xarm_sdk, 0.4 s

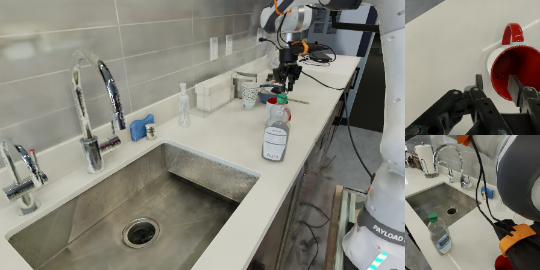R 354 -501 155, -12 9 -99, 57 82 0, 37. Camera 172 549 477, 43 -77 -48, -87 -49 0
arm.set_servo_cartesian([353.9, -500.6, 154.7, 179.8, -8.6, 145.4])
arm.set_gripper_position(356)

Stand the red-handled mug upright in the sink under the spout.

arm.set_servo_cartesian([353.4, -496.6, 108.6, 179.8, -8.6, 145.8])
arm.set_gripper_position(352)
